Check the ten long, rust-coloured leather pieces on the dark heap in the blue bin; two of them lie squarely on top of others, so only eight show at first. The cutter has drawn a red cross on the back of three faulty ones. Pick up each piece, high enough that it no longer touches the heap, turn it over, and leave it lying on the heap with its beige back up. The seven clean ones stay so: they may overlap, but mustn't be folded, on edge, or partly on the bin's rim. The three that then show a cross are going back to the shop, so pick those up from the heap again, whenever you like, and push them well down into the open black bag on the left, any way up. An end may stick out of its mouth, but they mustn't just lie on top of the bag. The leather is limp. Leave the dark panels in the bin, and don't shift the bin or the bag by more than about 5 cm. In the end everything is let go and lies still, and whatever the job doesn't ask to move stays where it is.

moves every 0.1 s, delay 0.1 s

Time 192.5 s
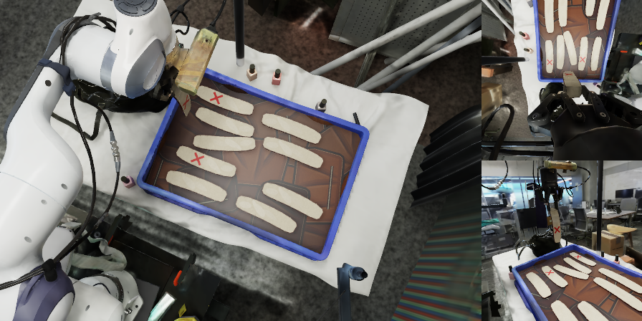C578 R457735343501600500466501406042e410660233

R475499526499503500490
R474500528499503500490
R472500529499504500490
R467499532499504500490
R474500527500504500490
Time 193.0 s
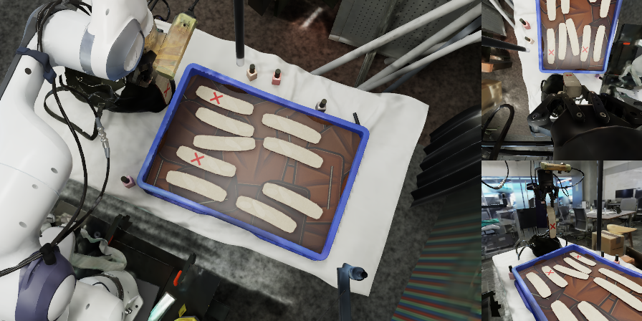C578 R445733351500600500466500406042e409661237

R473501528500504500490
R471502529499504500490
R467503532499504500490
R474503527499503499490
R472504529499503499490
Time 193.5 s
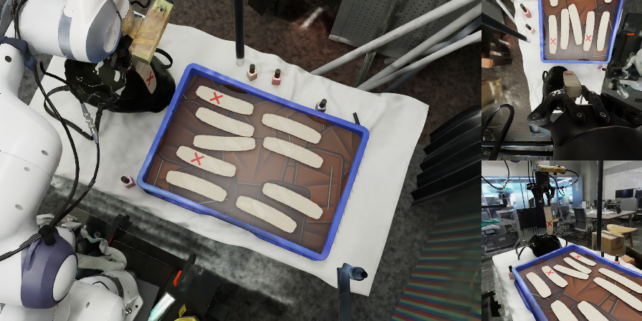C578 R432732359499600501466500406042e408662242

R471504530499503499490
R467503533499504499490
R474504528499504499490
R473504529499504498490
R472504531499504498490
